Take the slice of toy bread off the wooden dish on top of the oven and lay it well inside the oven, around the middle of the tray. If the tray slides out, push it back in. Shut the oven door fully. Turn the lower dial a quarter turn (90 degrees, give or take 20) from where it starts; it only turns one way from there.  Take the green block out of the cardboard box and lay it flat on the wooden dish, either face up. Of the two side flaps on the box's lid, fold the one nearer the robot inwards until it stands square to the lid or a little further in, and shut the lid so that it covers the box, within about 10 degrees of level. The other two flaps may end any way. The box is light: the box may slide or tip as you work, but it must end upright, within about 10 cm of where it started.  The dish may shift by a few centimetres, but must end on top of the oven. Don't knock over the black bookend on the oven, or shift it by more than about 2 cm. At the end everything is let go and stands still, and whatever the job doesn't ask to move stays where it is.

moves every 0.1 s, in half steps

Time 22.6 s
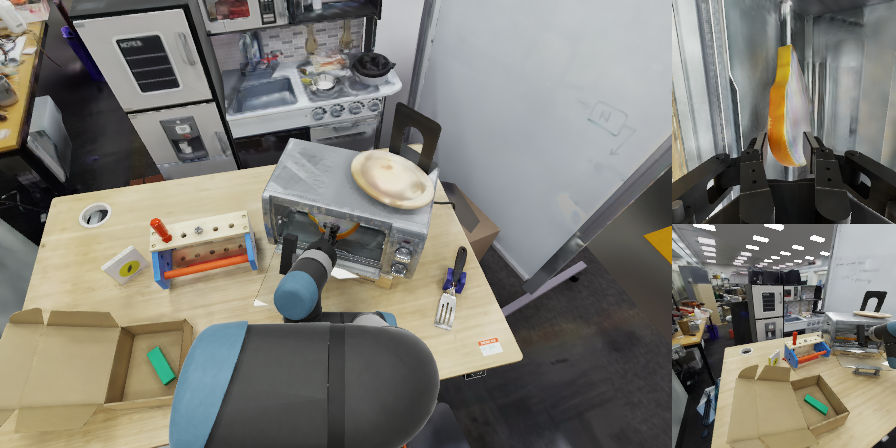C557 R501696371523557579516418555033

R481470451492500503500
R471462444492500503500
R459450430491498504500
R446440418491498504500
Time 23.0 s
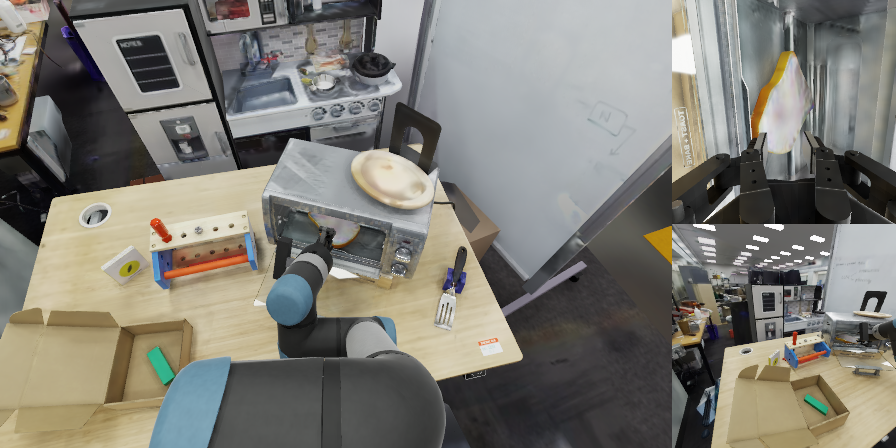C557 R498692364522560577517420557033

R430428407492496501484
R418418395492494501484
R409412391494494501473
R404408388494492501473
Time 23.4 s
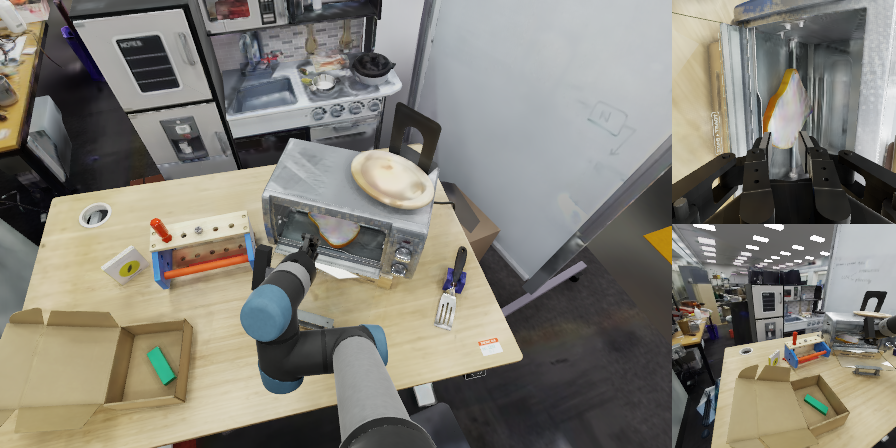C557 R489683353520563575516422560021

R414418398494492501475
R424428410496494501483
R448450436496496501488
R468468459498498500494
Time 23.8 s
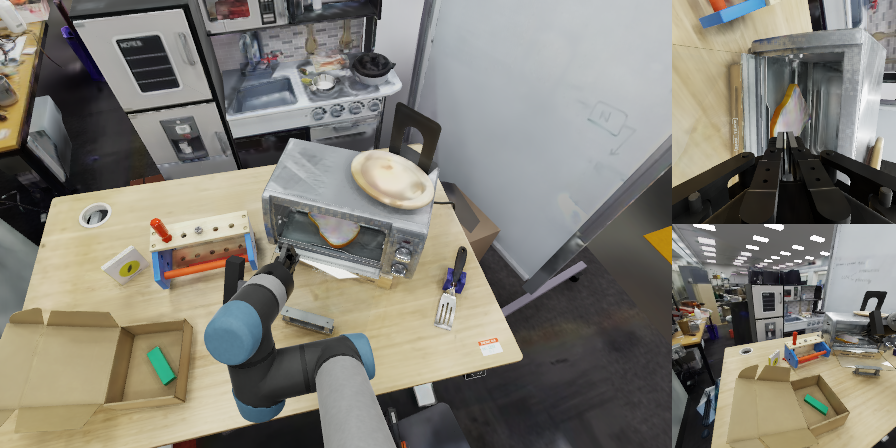C557 R480674342518564575515423562002

R483482477
R492492487
R497496492
R497498496
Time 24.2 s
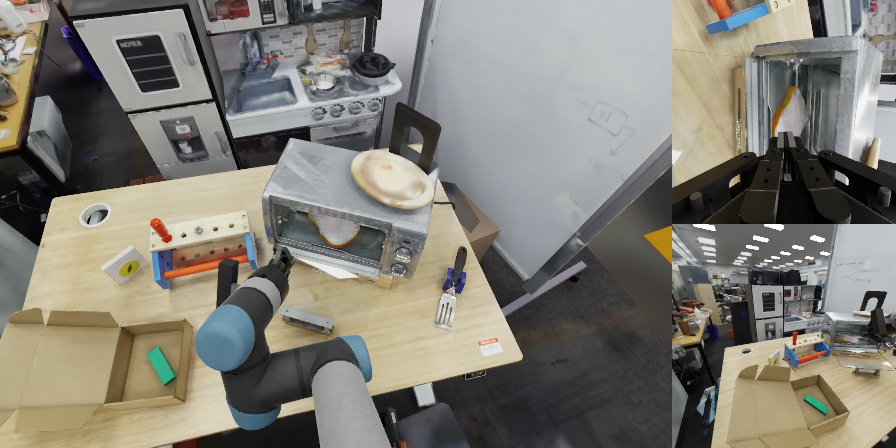C557 R478672340518564574514423563001

hold
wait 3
R493514497
R474550491498502502499
R445600478
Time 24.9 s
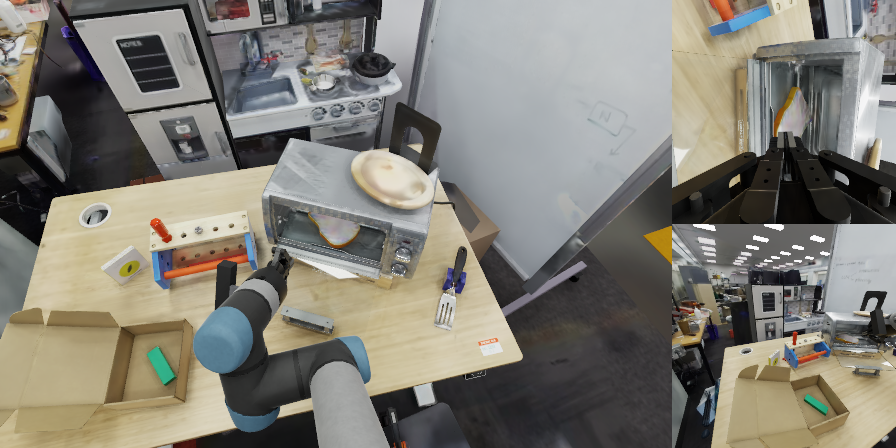C557 R477674340518564574515424563001

R417654458496506503499
R398696433498508500499
R391718408500508500499
R416674420500506500499
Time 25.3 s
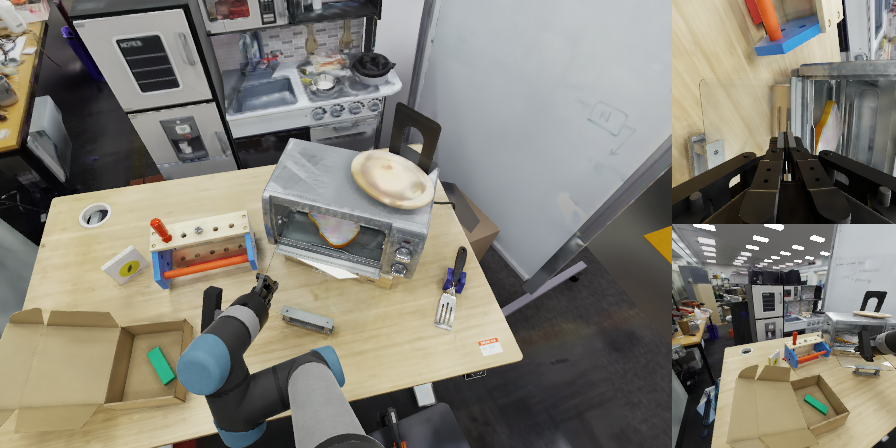C557 R466695333519565573517424563001

R428666408502506500499
R442644407
R456616419
R471582440
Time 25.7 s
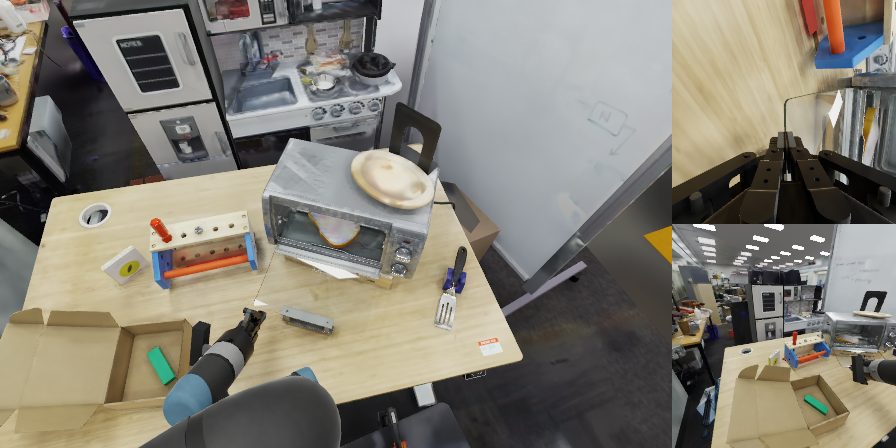C557 R458713323521565573518424562001

R485550462
R492528481
R496514491
R499508496
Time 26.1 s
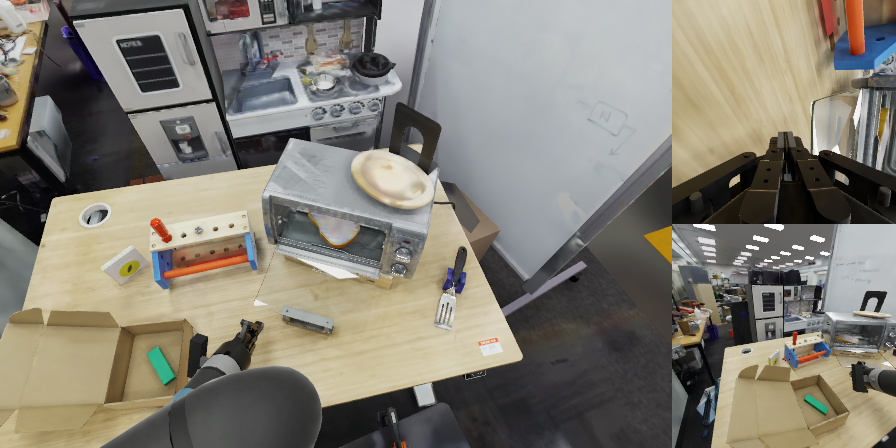C557 R456717319521565573518424562001

R500506498
R500504500
hold
hold
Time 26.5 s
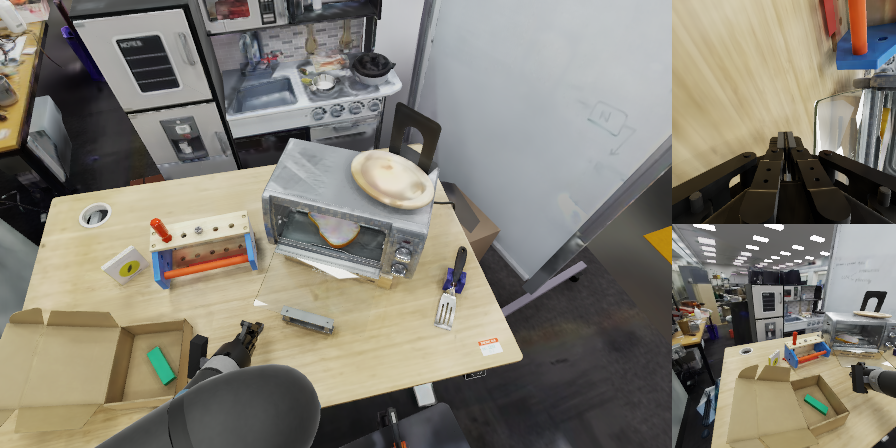C557 R456717319521565573518424562001

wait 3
R501506508
R505514513
R506522519
R508528523
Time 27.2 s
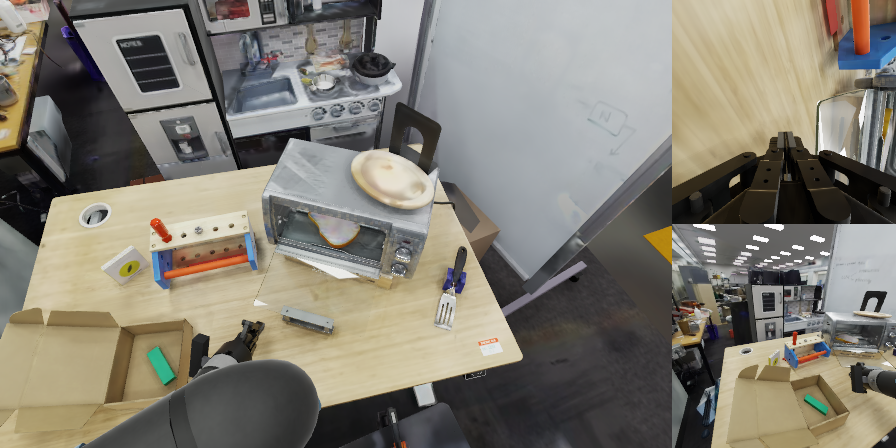C557 R457719320521565573518424562001

R509530527
R510528531
R510522535
R511516539
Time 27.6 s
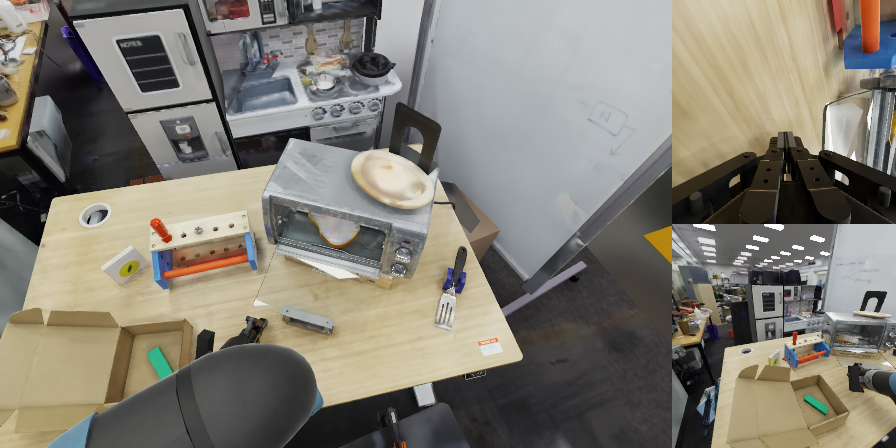C557 R458722323521565573518424562001

R512512541
R512508543
R508492531
R506478521
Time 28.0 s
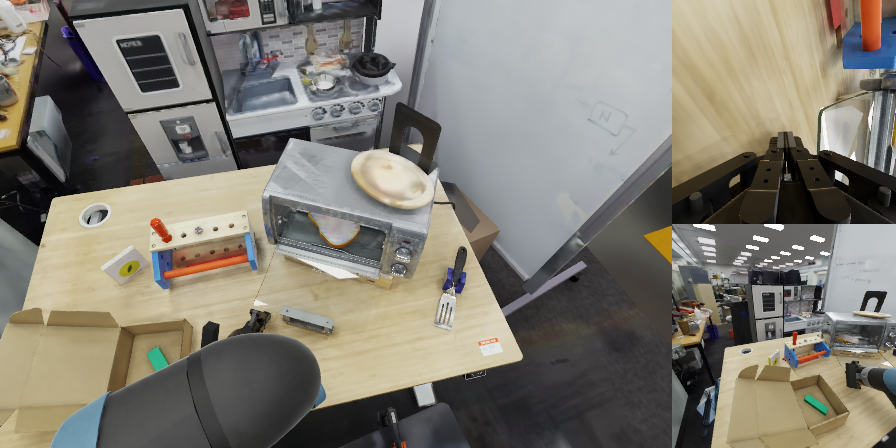C557 R459723328521565573518424562001

R504464511
R501452506
R500440502
R500430502
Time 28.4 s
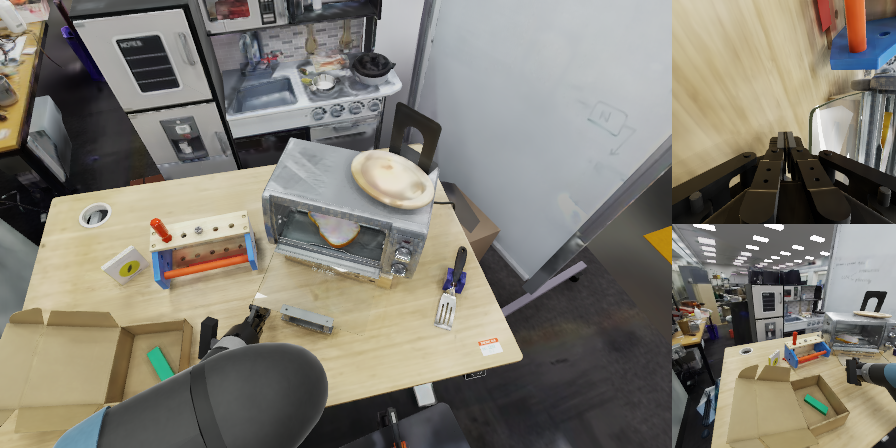C557 R459718329521565573518424562001

R502422502
R503416504
R503412508
R504410509
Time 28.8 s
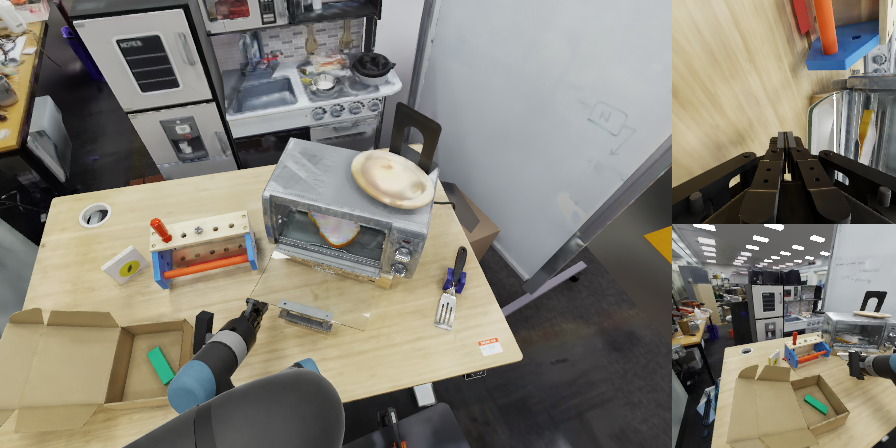C557 R459709329521565573518424562001

R507404517
R509396525
R513392538504500499499
R515390548506500499499
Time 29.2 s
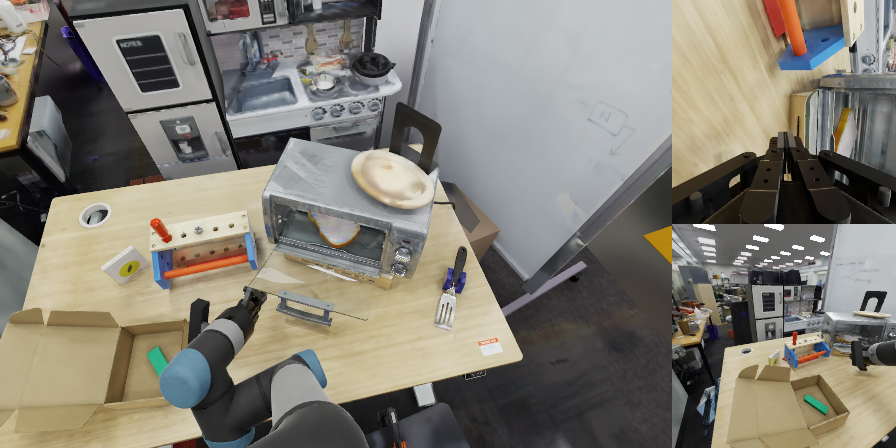C557 R460698332521565573518424562001

R520392561509500496499
R521396571511500496499
R522406577513500495499
R525416579515500495499
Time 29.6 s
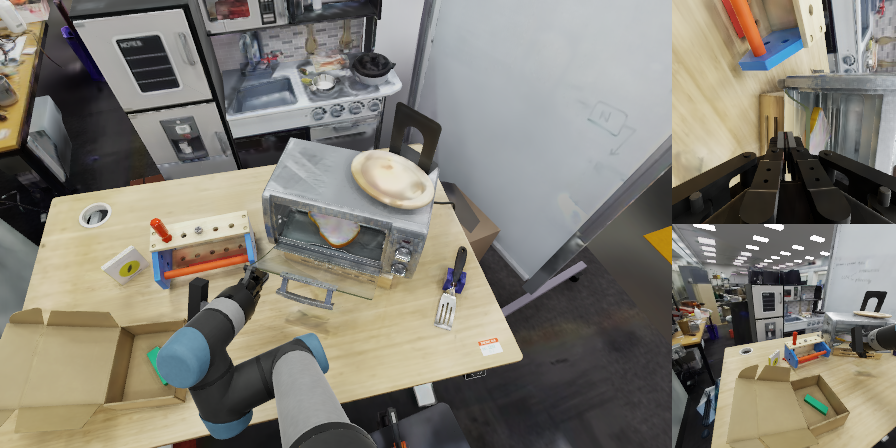C557 R462686339522561576517421559001

R521434571514500497499
R520448561514500497499
R518458554512500498499
R515468550510500498499
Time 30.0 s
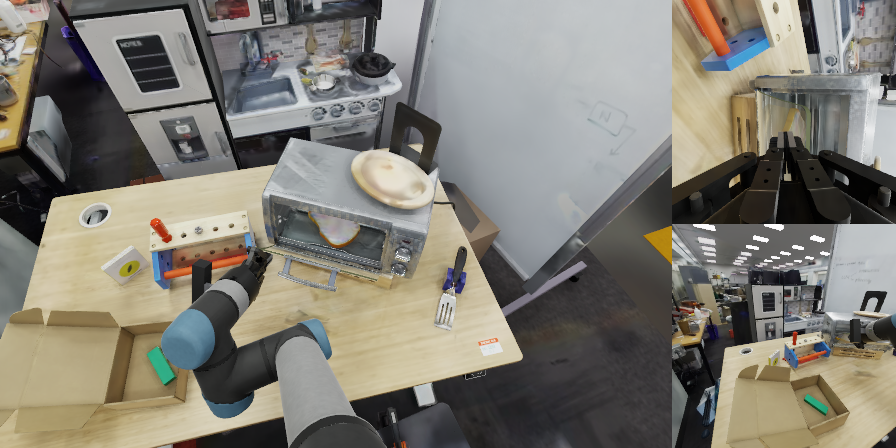C557 R465680347523557579516418555001

R515472548510500498499
R515476546510500498499
R515480546510500498499
R515482546509500496499
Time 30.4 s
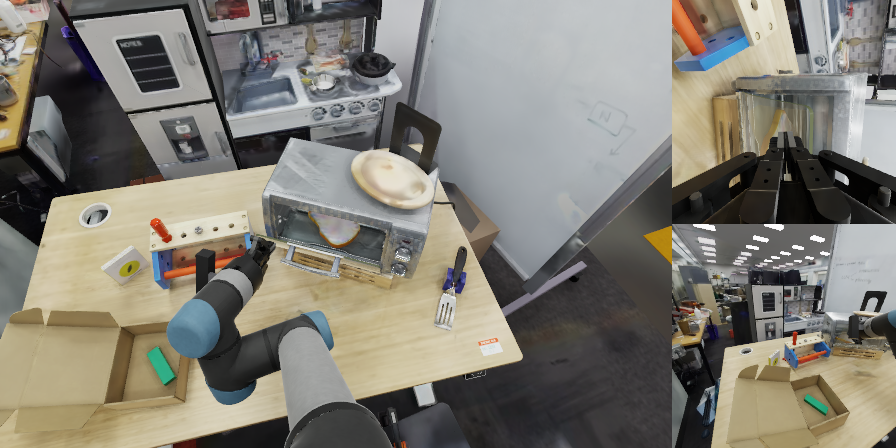C557 R466677352523553581515416551001

R515484548508502497499
R515486548508502497499
R515486548508500499499
R515488548508500499499
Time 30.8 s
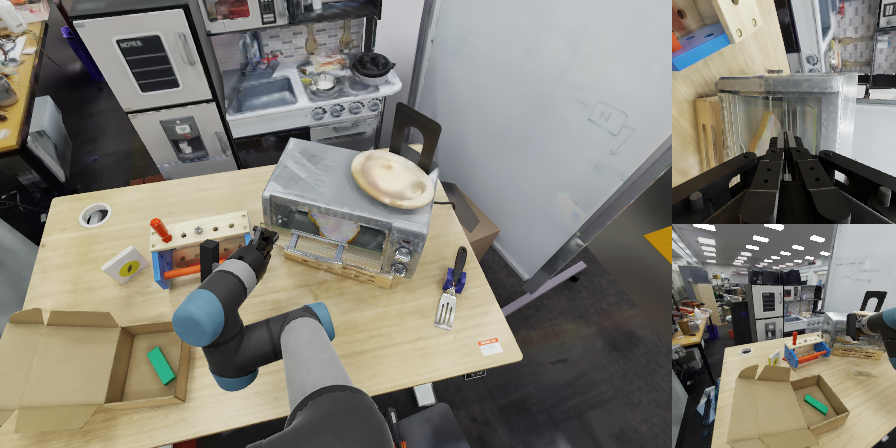C557 R468675358524551583514414548001

R515490548508500499499
R515492548508500499499
R515494548508500497499
R515496550508500497499
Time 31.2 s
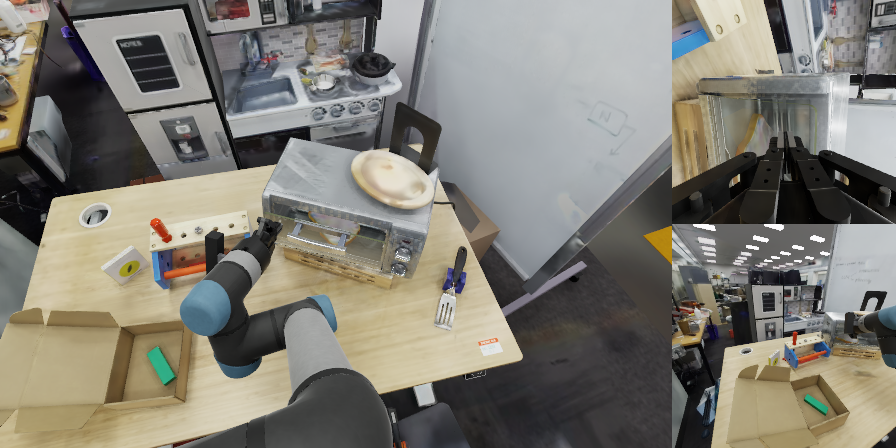C557 R469674363525548584513412546001

R515498550508500497499
R515500550506500499499
R515502546
R514502544504500499499
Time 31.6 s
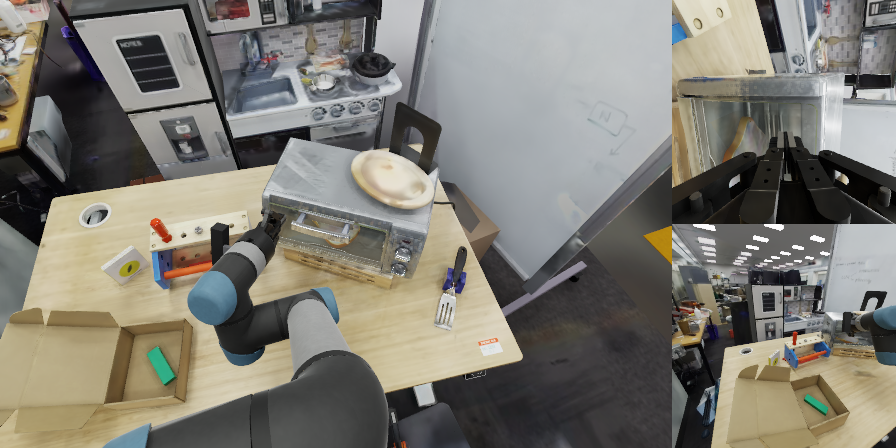C557 R471674369525545586513411543001

R513502538
R512502534
R504492509
R497480484
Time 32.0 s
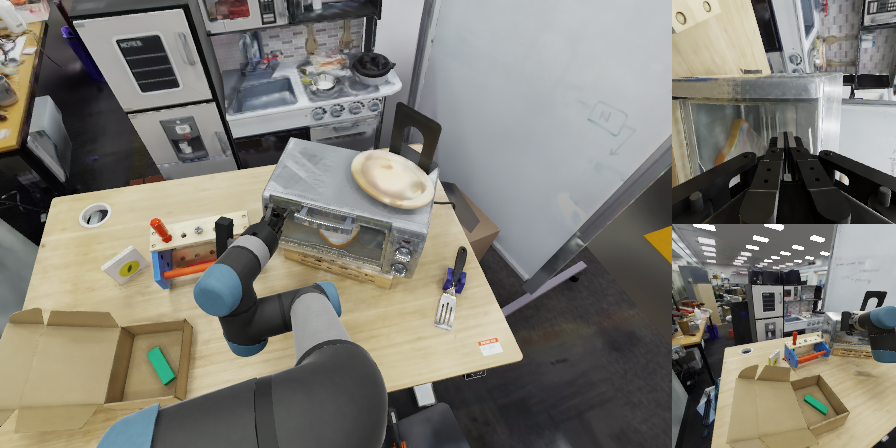C557 R472674373525544586513410542001

R492464455502500500514
R487450429
R488432401504500499512
R488420380506500499512
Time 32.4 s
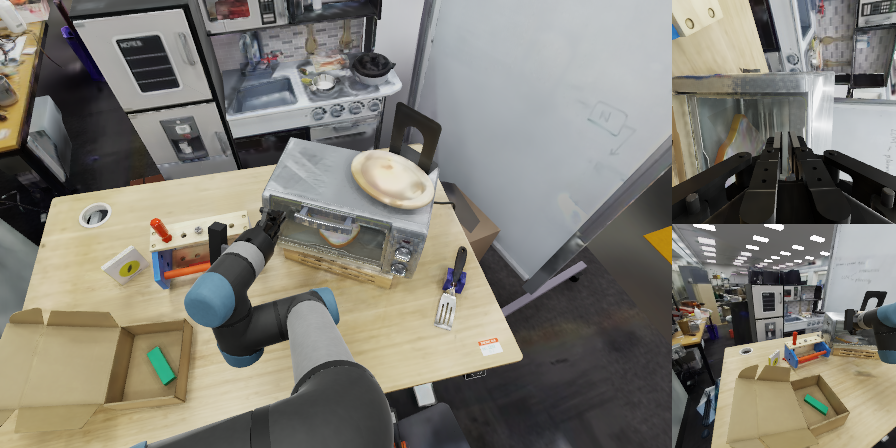C557 R471669366525543586512410542011

R491410363508500499514
R493406355508500497506
R495404350508500497516
R494404349508500497517
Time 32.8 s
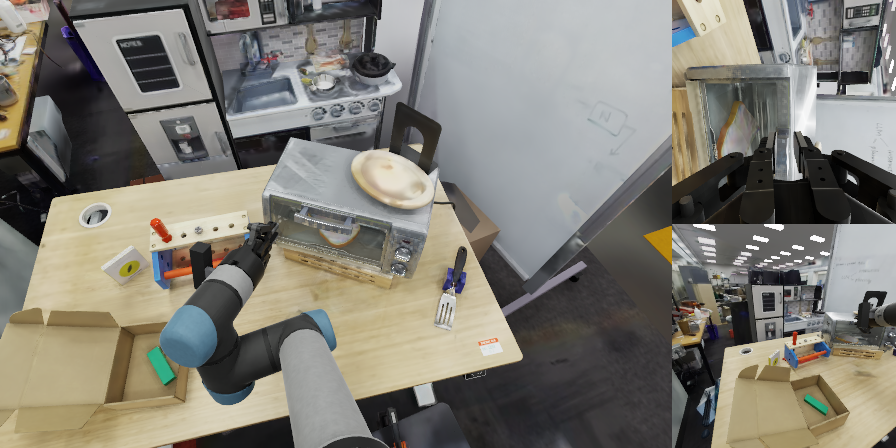C557 R470658349526540588511409539019

R496416367508500499517
R497428383506500499513
R497450419504500499509
R498468447
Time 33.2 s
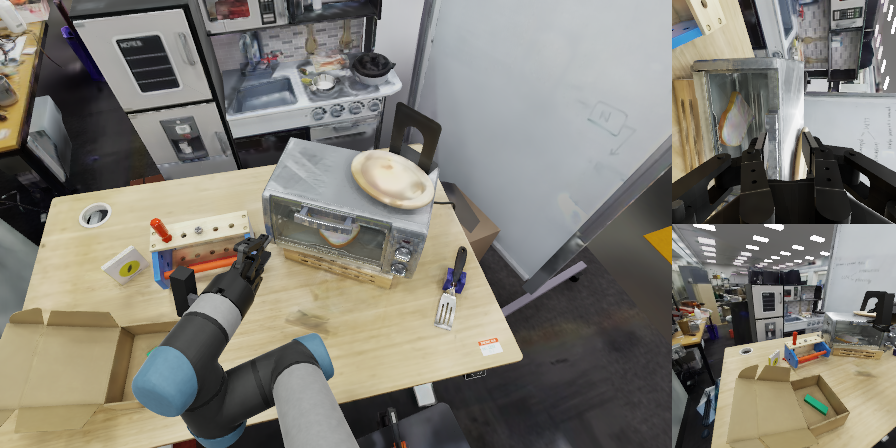C557 R469649335526538589511407536033

R500482469
R501492484
R501496492
R501498496
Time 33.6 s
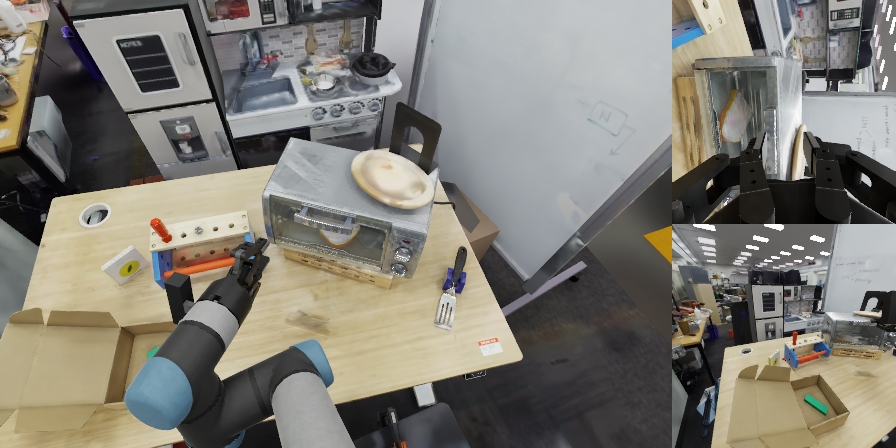C557 R469647332526538589510407536034

hold
hold
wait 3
R503508508
R518526519
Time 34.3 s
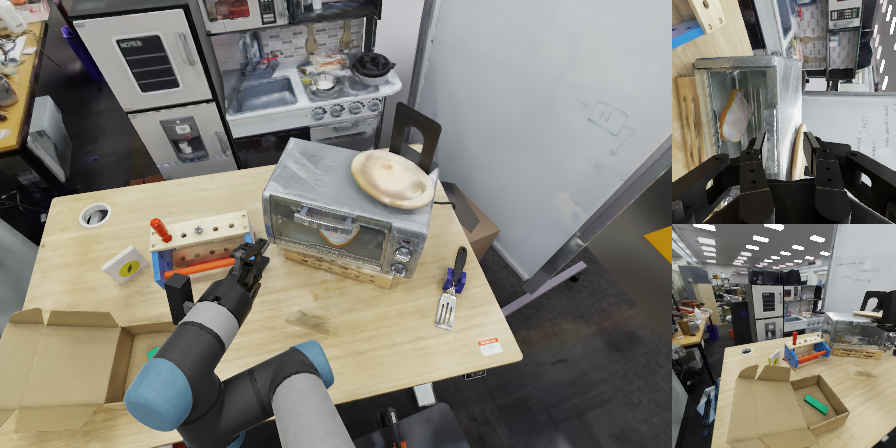C557 R469647332526538589511407536034

R539552535498500502500
R567582553496500503500
R596610568494500503500
R628634574494502503500
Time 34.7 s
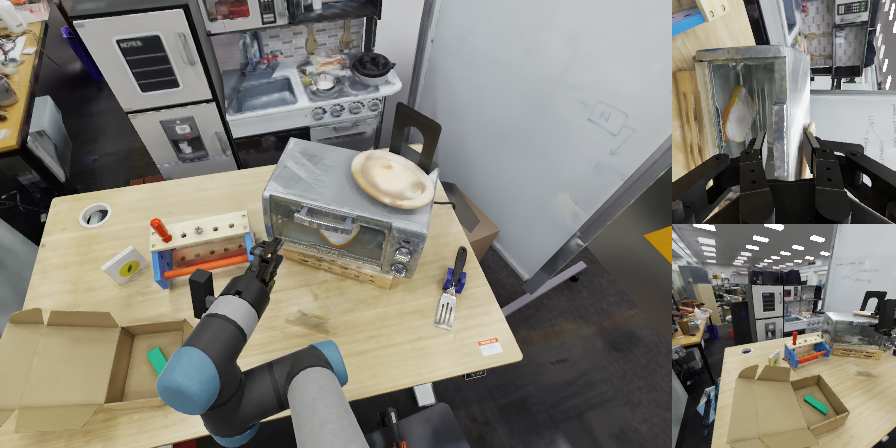C557 R476656338526539588512408537034

R655650571494502503500
R678658559
R693658542498500502500
R701650518
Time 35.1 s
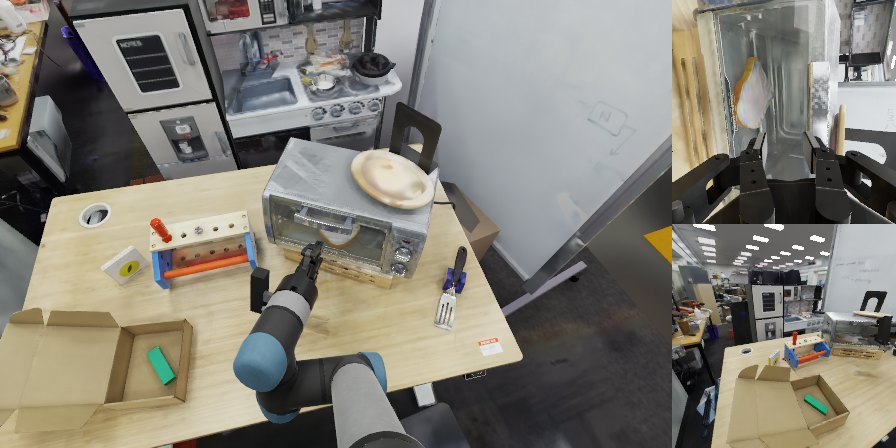C557 R496674346526541587513409539034

R699636496502498502500
R690618473506498499500
R675596455508498497500
R654576443509500494500
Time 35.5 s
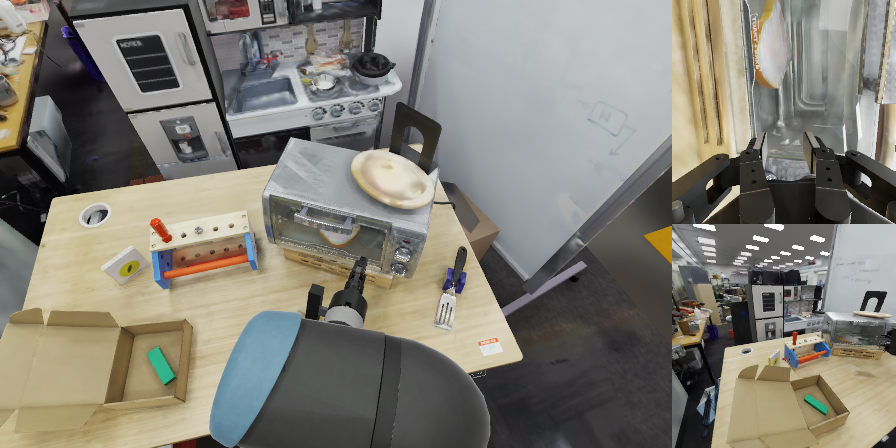C557 R520690344525540588513408537034

R629556440509500494500
R605538440509500494500
R580526447507500495500
R556516459505500495500
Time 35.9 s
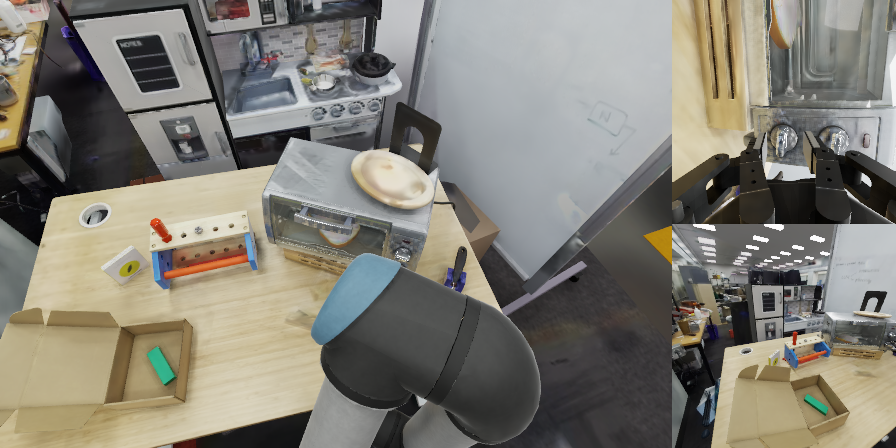C557 R534695337526536590511407534034

R534510473
R517506485
R509502492
R504502497
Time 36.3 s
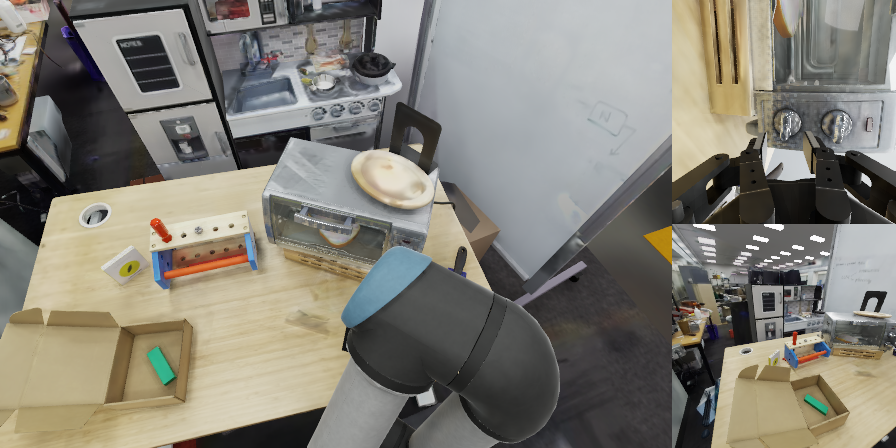C557 R537696335527534590510406533034

hold
hold
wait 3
R502504510504500499500
R506508519508500499500
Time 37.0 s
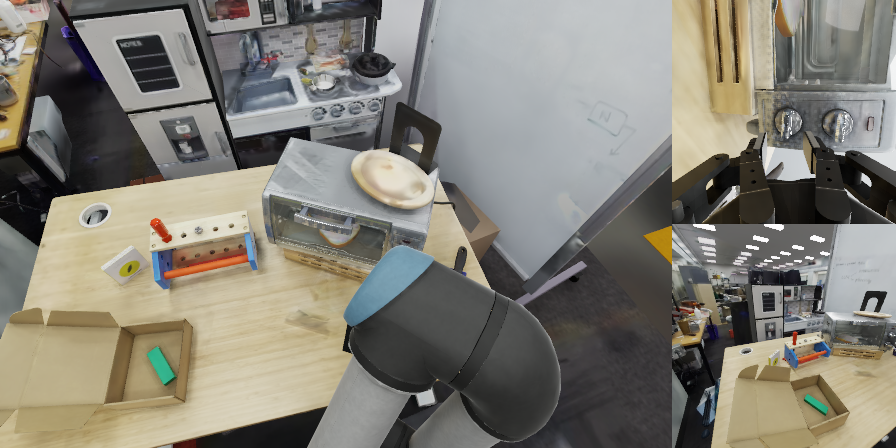C557 R537696335527534590510406533034

R507510529510500498500
R509512535513500495500
R509514539511500496500
R510514541509500496500
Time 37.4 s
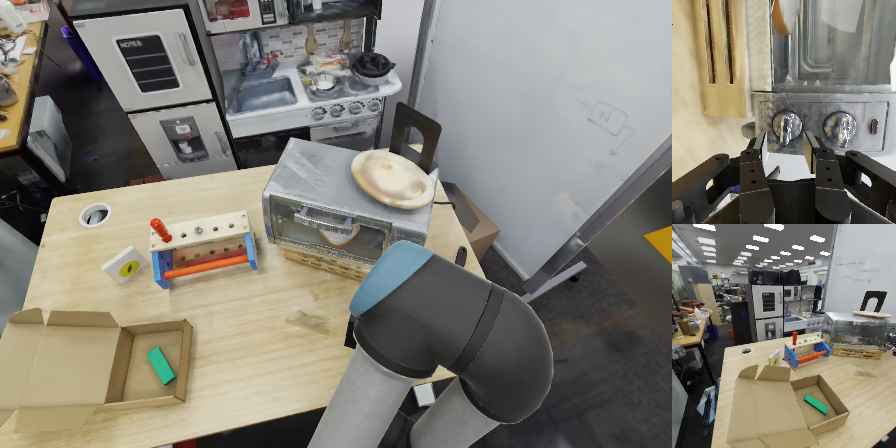C557 R538698339527530592508404528034

R509512539506502499495
R509512537504502499495
R508510533502500500488
R507508527500500500488
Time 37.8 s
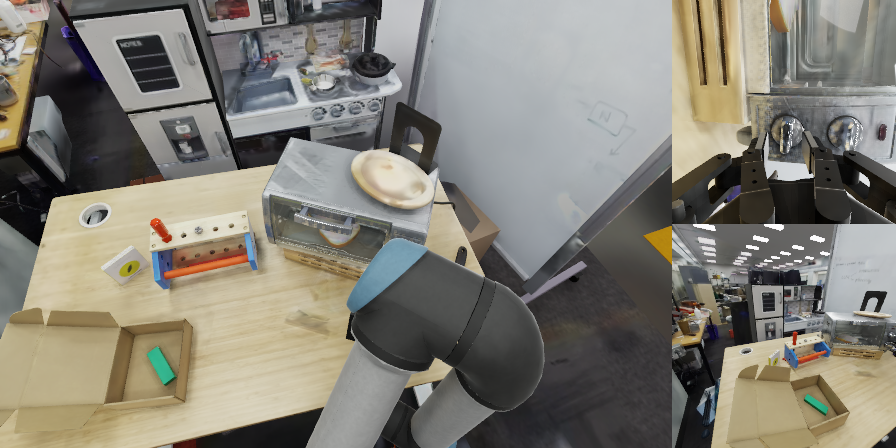C557 R539699343528527592507404526030

R506506519500500500469
R502504512500500502471
R501502506500500502475
R501500504500500502478
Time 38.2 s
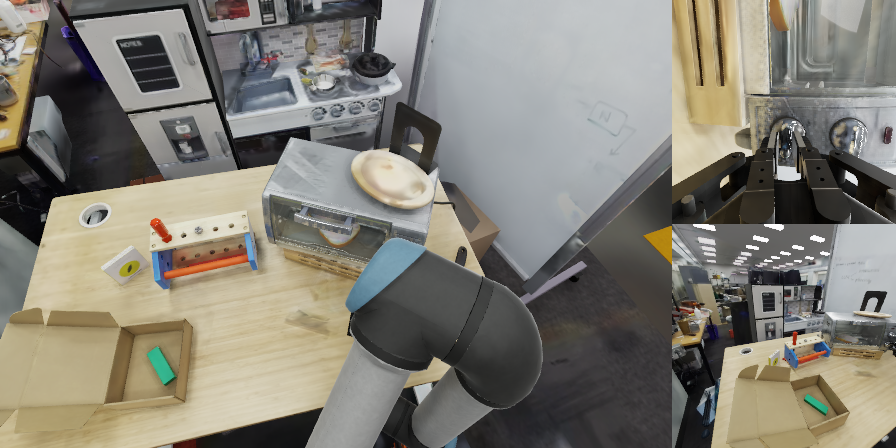C557 R540700345528528592508404526013

R500500502510510533486
R500500502518518564488
R500500502531530602488
R500500502539540633489
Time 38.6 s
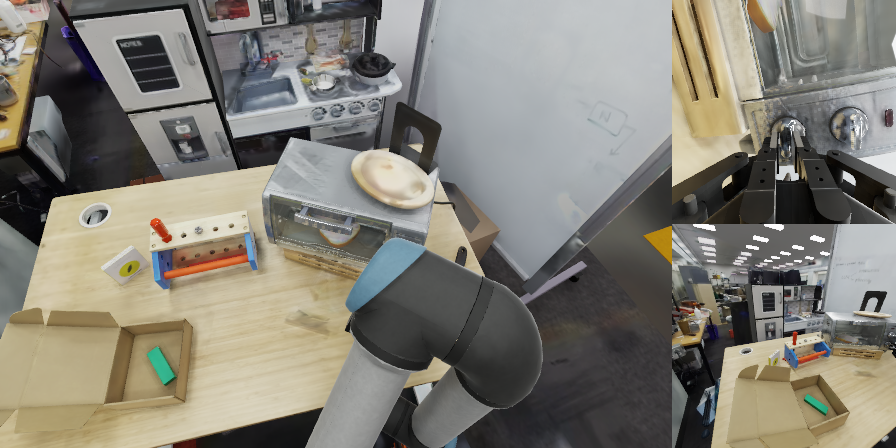C557 R540700345527528592531407519011

R500500502545546654489
R500500502549550666489
R500500502550550670490
R500498502552552673490
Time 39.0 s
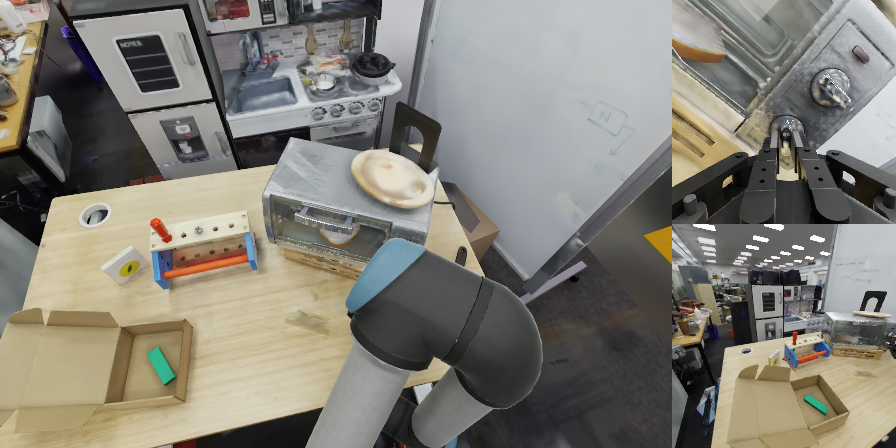C557 R540700345527528592582442493011

R500498502547546654490
R500498502541540635490
R500498500530530598522
R500498500520518561522
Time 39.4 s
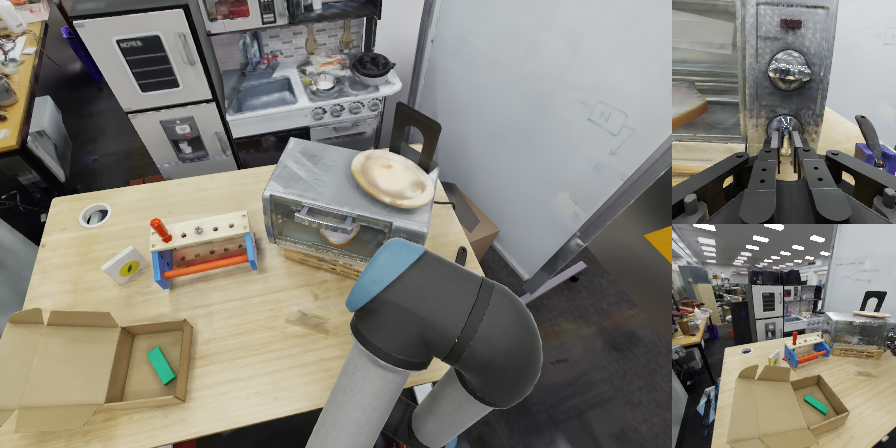C557 R540700345527528592596497472010

R500498500510510533522
R500498500505506515522
R496490489501502508519
R494484477501502504505
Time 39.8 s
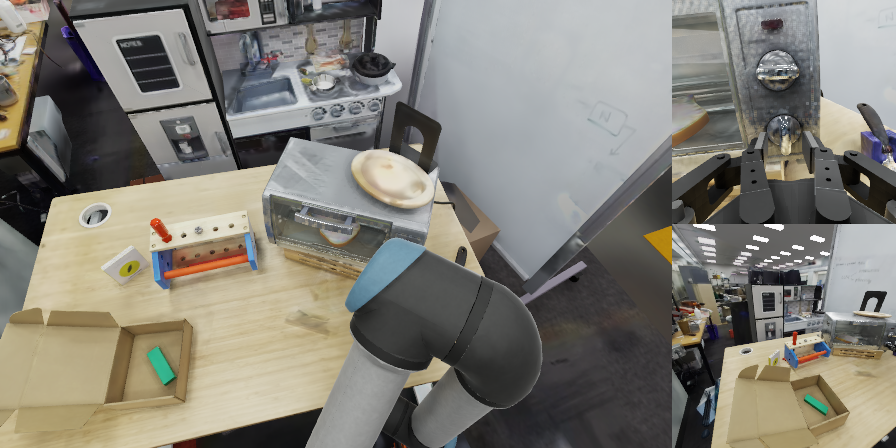C557 R539700344527528592595508469032

R483472462496498503500
R477464453492496499500
R461450444480492500505
R448440436467486500505
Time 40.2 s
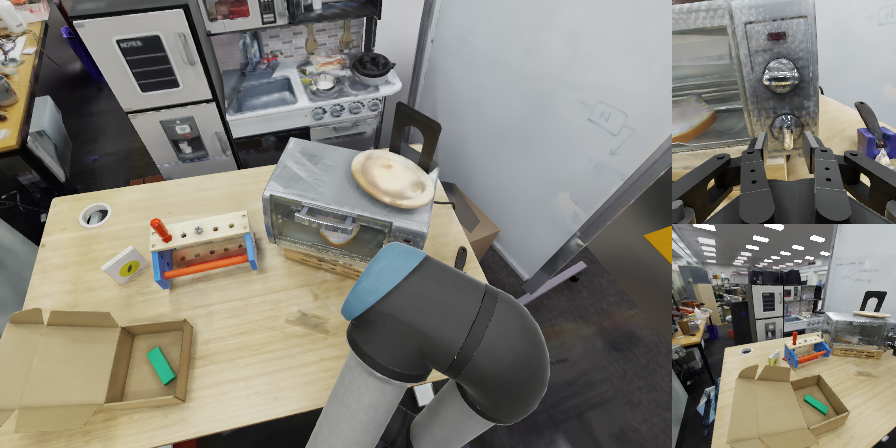C557 R537696340526531591595508470032

R435432433457482500508
R428430428451480501508
R421428425447478502509
R418428422445478502507
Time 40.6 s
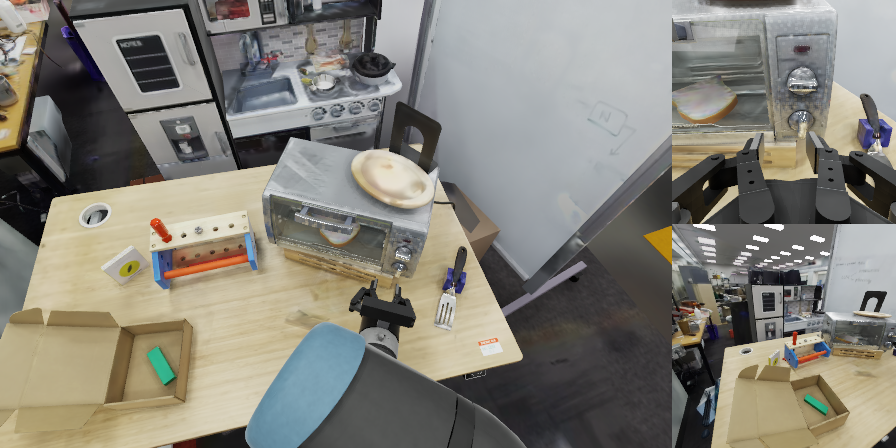C557 R529688332519548585597504476039

R423434427449480501507
R428438430453480500506
R445452445464484501500
R460466461476488500500
